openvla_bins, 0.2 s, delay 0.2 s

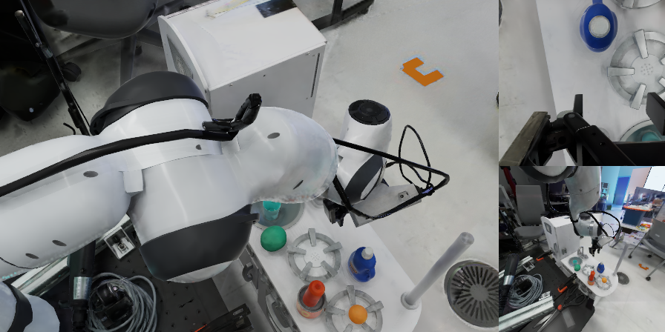R 231 112 1060, 9 59 80, -92 35 -15, 62. Camera 1133, 0 -54 -84

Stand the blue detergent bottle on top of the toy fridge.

134 137 127 126 127 127 229
